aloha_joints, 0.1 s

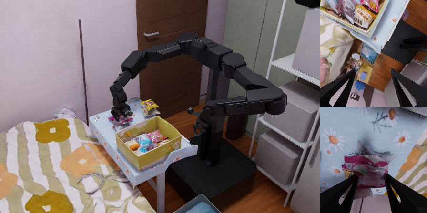R joints -77 18 98 -42 -38 68 37, 557 -174 89, 1 -3 -100, 98 21 1, 62. L joints 76 -78 -94 118 73 -19 -60, 307 299 198, 12 -23 -97, -88 -47 0, 84. Camera 1211 1250 1241, -46 -68 -56, -83 56 0
[1.320, -1.359, -1.642, 2.067, 1.277, -0.339, -1.043, 0.84, -1.338, 0.306, 1.711, -0.734, -0.663, 1.185, 0.653, 0.62]

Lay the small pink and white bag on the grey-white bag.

[1.320, -1.359, -1.642, 2.067, 1.277, -0.339, -1.043, 0.85, -1.332, 0.307, 1.712, -0.738, -0.669, 1.176, 0.671, 0.60]
